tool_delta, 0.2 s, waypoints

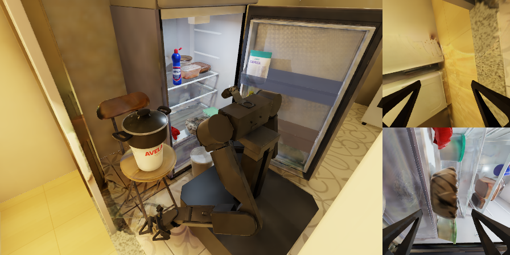R 95 824 1136, -56 -1 83, 1 -100 0, 99. L -201 926 462, -82 50 -27, 48 86 16, 99. Camera 1224, 0 56 83, 100 0 0

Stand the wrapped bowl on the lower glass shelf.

R499500509500500500501 L500500500500500500501
